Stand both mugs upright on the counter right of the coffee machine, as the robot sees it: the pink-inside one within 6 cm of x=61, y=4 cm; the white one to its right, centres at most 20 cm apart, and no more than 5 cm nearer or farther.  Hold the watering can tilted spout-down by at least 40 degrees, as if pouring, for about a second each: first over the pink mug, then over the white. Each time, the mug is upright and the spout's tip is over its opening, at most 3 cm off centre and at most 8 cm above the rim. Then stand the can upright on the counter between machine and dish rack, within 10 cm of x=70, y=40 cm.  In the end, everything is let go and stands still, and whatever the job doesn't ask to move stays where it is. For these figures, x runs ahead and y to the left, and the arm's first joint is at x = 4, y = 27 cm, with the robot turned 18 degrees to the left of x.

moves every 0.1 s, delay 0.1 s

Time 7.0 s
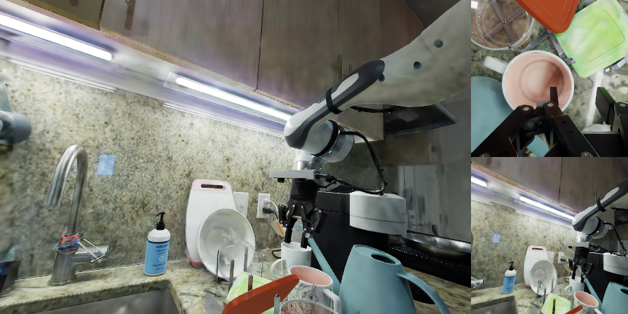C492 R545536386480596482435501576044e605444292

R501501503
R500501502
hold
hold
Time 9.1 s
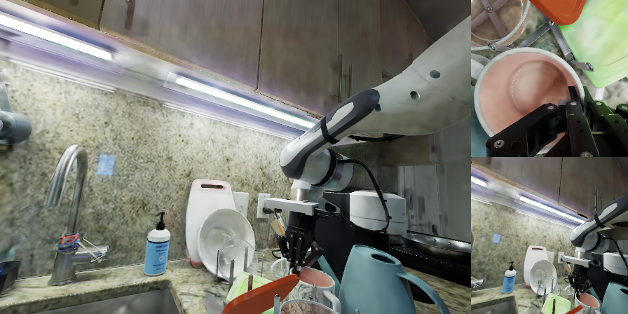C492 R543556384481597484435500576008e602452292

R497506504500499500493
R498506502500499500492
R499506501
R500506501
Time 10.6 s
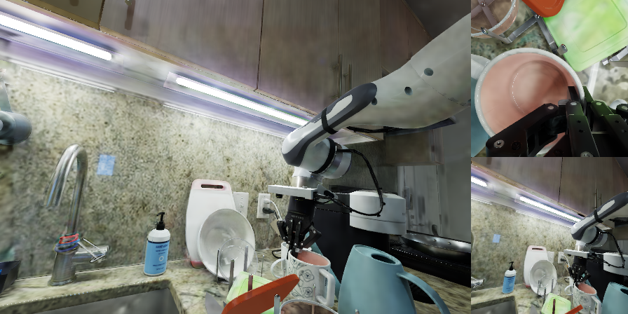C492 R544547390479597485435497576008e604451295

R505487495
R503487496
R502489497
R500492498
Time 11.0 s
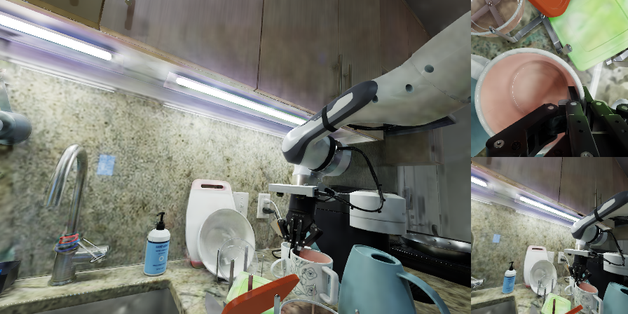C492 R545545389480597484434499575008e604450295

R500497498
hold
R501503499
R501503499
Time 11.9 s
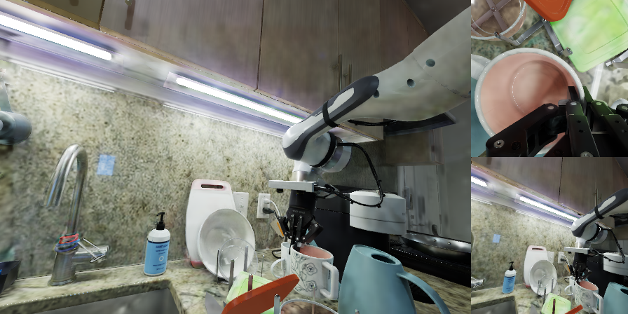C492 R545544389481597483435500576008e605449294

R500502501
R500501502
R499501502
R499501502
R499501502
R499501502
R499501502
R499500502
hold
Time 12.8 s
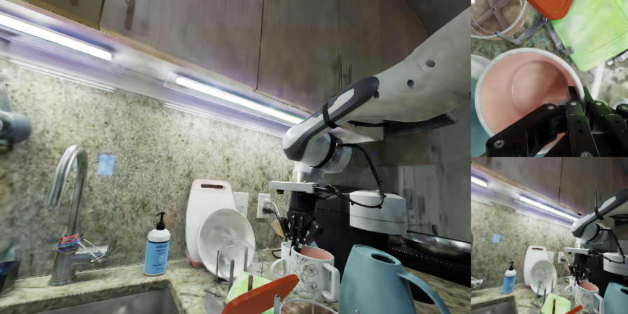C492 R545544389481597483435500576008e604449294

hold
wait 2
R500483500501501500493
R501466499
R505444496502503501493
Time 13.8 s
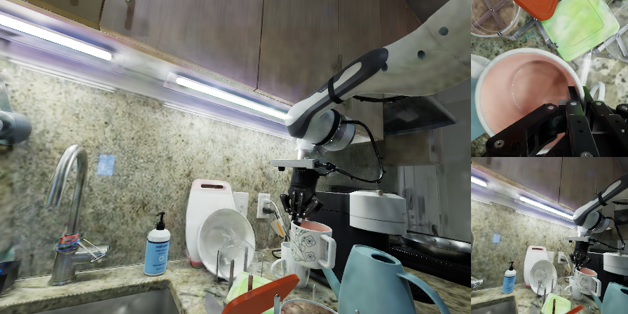C492 R546525392480598491438494578008e606441289

R533423483497507502493
R538428485496507501493
R542431487496506501493
R546435490495505500493
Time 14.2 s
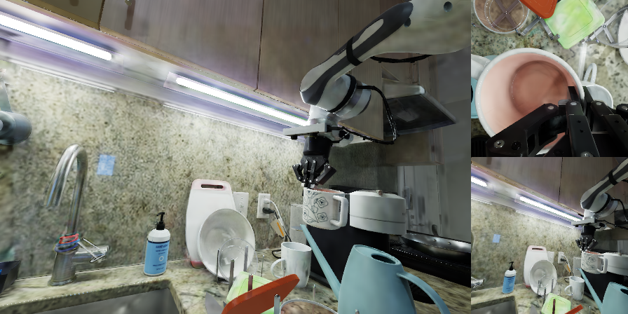C492 R555501391480598495443493582008e611429284

R549438493495505500493
R554443496495505500493
R557447499495504500493
R553457499494504500493
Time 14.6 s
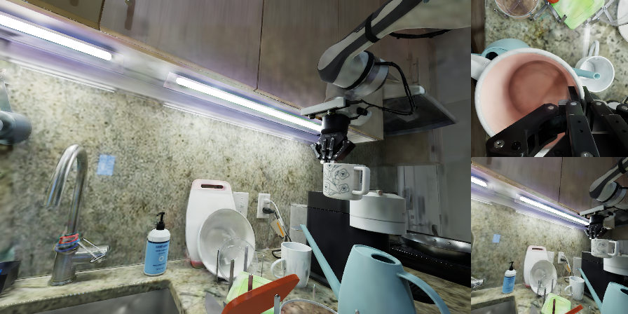C492 R573482394482598495448495585008e618420283

R547466500494502501493
R543472502495501501493
R530480501496500501493
R530482502497499500493
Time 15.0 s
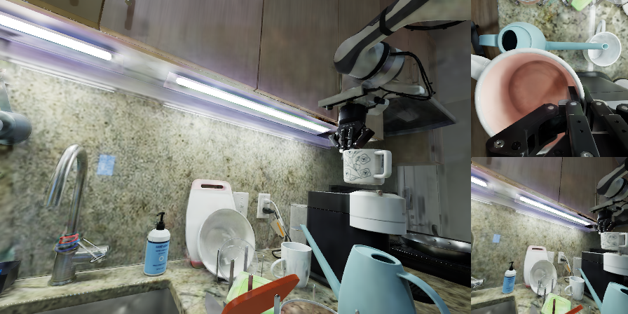C492 R587474396482598493451498587008e623416285

R533483504497499500493
R539482506497499500493
R531483504497499500493
R533484506496499501493
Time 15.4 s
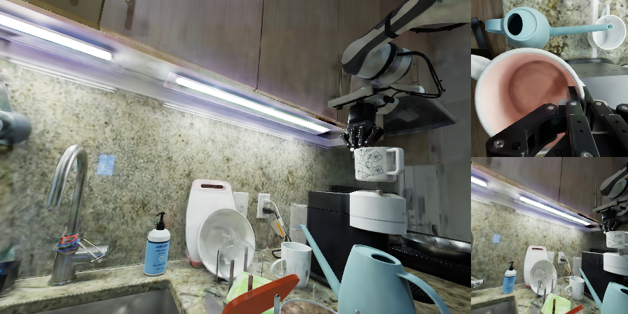C492 R598471399484598492453499588008e626415288

R534486507496499501493
R539487510497499500493
R531489507497499500493
R531492508497499501493
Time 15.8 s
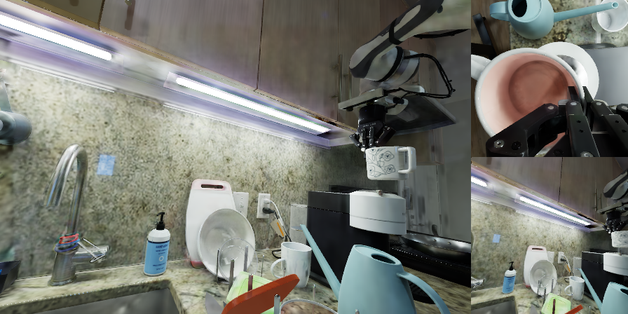C492 R609470403484598491455501589008e628415291

R531495509497499501493
R536497512497499500493
R528497509497499500493
R528501511497499500493
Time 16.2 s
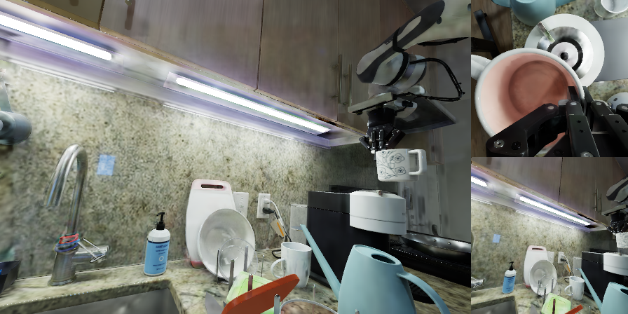C492 R620471407484598490457502590008e631415296

R528506513497500500493
R532511516
R526509513
R524514515498500500493
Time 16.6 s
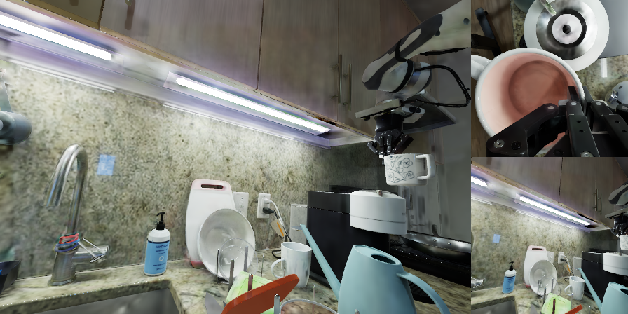C492 R630474411484598489459503591008e633416300

R522519517498501500493
R523524520498502500493
R516520519
R514524521500501502493
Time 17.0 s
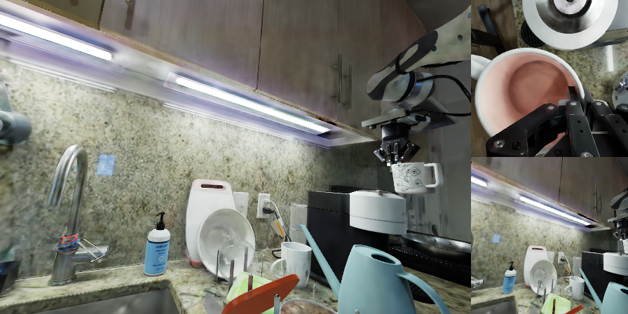C492 R637480414485598488462506592008e635418305

R512528522501502502493
R513533523501502502493
R509527519
R508531518501502503493
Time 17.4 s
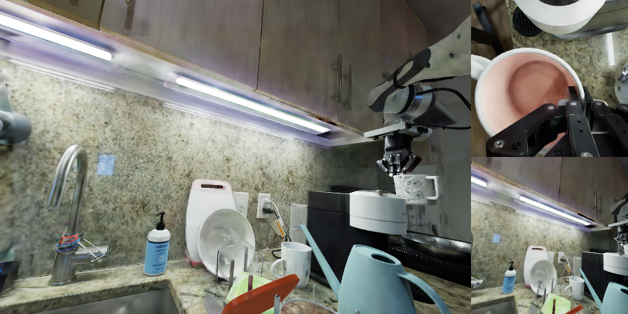C492 R643488419484598488465506593008e635422309

R506534518501502503493
R506539519501503504493
R505532515501502504493
R504535515501502504493
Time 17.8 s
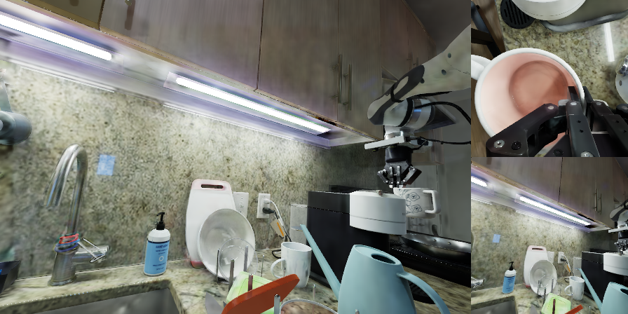C492 R646500424483598489469505595008e635427314

R503537515501503504493
R502541516501503504493
R502533513501502504493
R501536513501503504493
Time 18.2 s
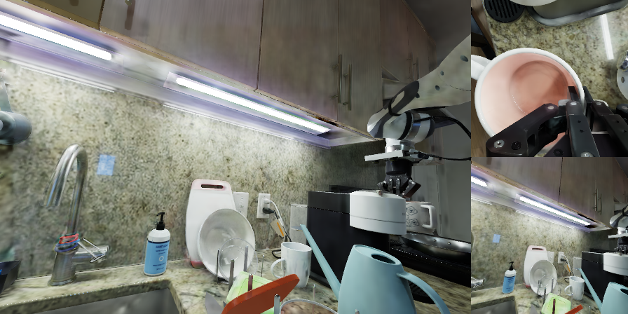C492 R648511427482598490472504596008e634432318

R501537513501503504493
R500542514502504504493
R500534512501503504493
R500536511501503504493
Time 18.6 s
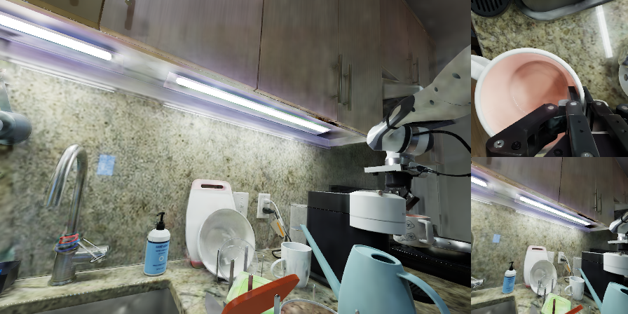C492 R649523430480598492476503597008e634437321

R499538512501503504493
R499542514502503504493
R499533512502502504493
R499535511501502504493
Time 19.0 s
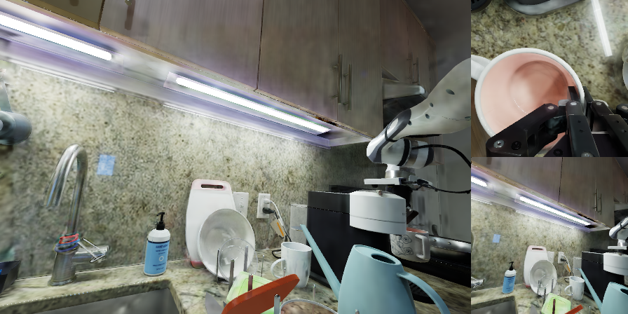C492 R649533432479598493478502598008e634442324

R498536511501502504493
R498536512501502504493
R498528511501501503493
R499525510501500503493
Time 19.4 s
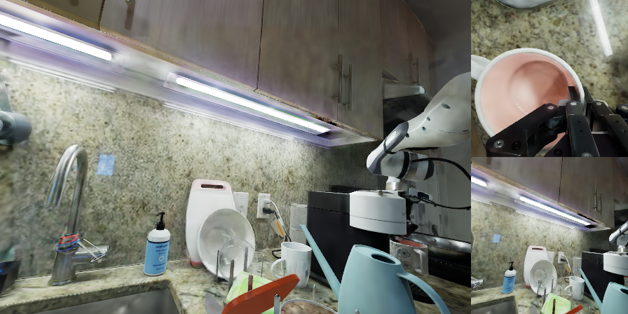C492 R649543434478597494481501598008e634446326

R498521509502500503493
R497518508502500503493
R497517507501500503493
R498514507501500503493
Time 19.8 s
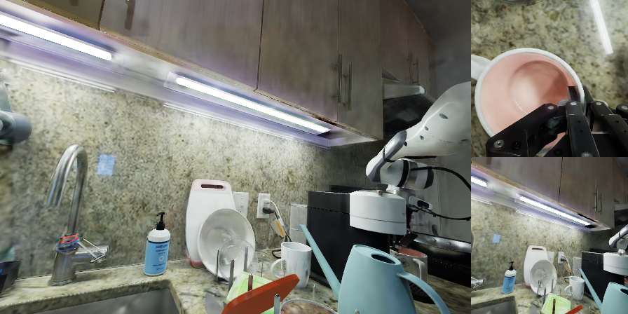C492 R649551434478597495482501598008e634450328

R498512507501500503493
R499511507501499504493
R498510506501499504493
R498510506501499504493
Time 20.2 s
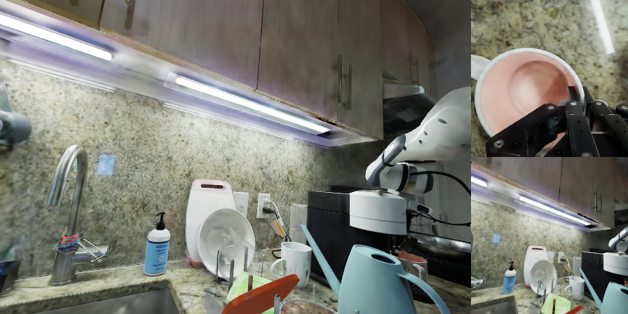C492 R649554435478597495482501598008e634452328

R498509506501500503493
R498507506501500503493
R498504506501500503493
R498504506501500503493
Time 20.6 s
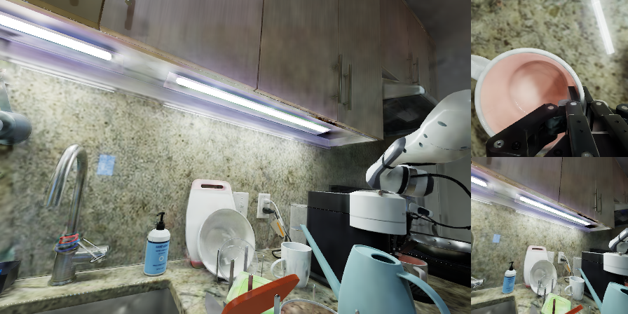C492 R649556435478597495482500598008e634453329

R498504506501500503493
R498504506501500503493
R498504505
R499503504
R499503502
R499503500
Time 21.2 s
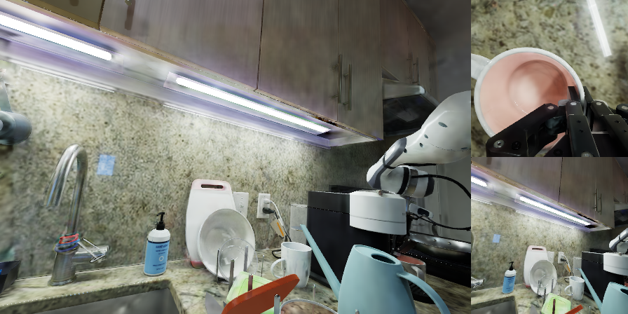C492 R649556436476597496482499598008e635453330

R499503499
R499503499
R499503499
R499503499500500500537
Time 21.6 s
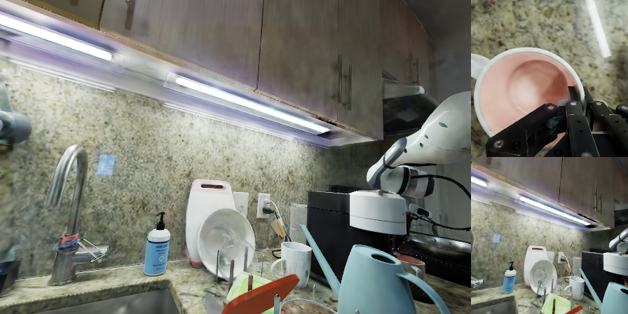C492 R649556436475597496482499598008e635454330

R499503499500500500537
R500502499499500500535
R502500499499500499526
R503496500500500499517
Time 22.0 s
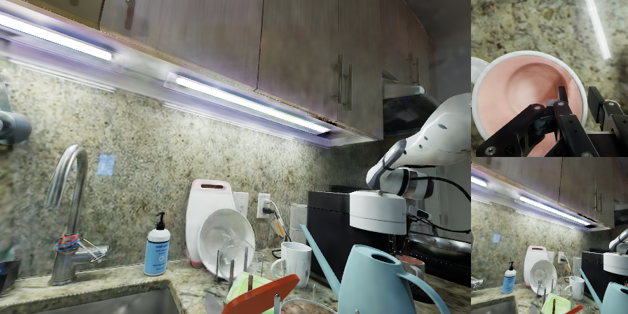C492 R648558436475597496482499598037e635454330

R503495500500500500508
R503495500
R503495499
R502495499
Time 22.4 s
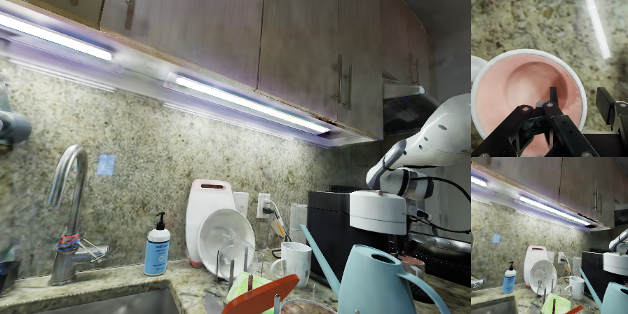C492 R649558437475597496482499598045e635454330

R500496498
R499497497
R498498497
R498498497
R501482495499497498509
R503466493500494497509
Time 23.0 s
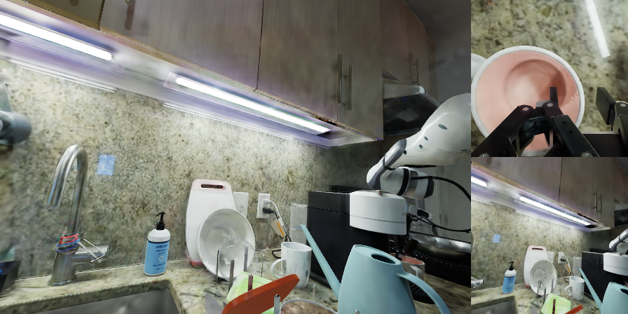C492 R649556437475597496481499598048e635453330

R505451488501488493506
R504444482502484491500
R503446473503480490500
R502451466504478489500
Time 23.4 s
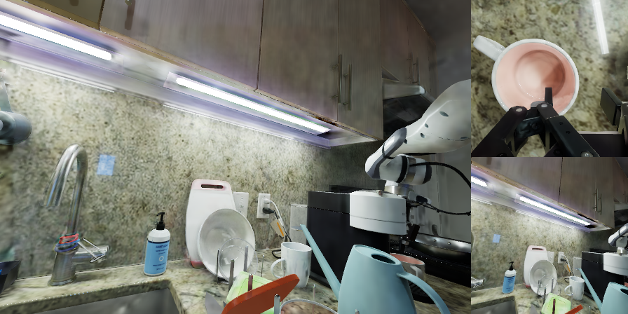C492 R651541436484599496467499594054e633447325

R502458459504477489500
R503462454505476490500
R504467449505476491500
R505470445506475491500
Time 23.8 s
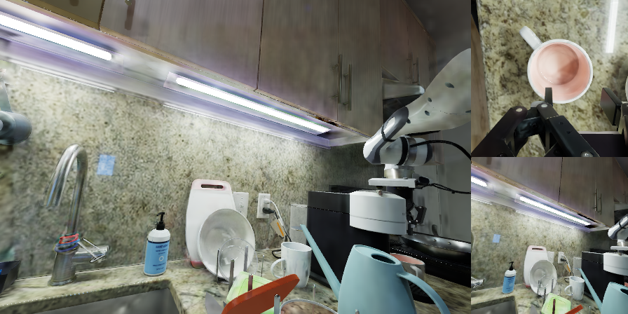C492 R652529427494600496448500585054e626438316

R504476443505476493500
R502480443505478495500
R501485448504481496500
R499487449504482497500
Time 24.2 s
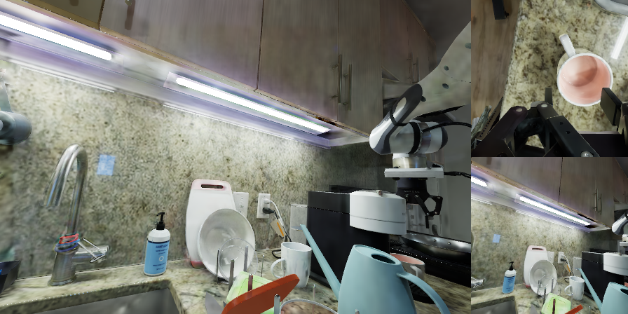C492 R652521413503600500429502570054e619429300

R497488450504481497500
R496489452504482498500
R492490451504481498500
R489492452504481498500
